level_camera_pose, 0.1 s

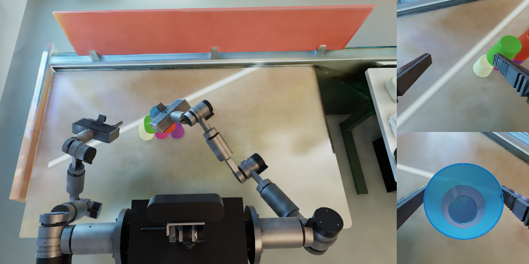R -167 1084 543, -47 75 46, 69 0 72, 79. L -371 1097 509, 20 73 65, 96 -1 -28, 73. Camera 1367, 1 92 38, 100 -1 0
R458771386453575546569500572079 L407774377520573565596499472073

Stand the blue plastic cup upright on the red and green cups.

R454771391453575546570500571068 L404775376520574565596500471072
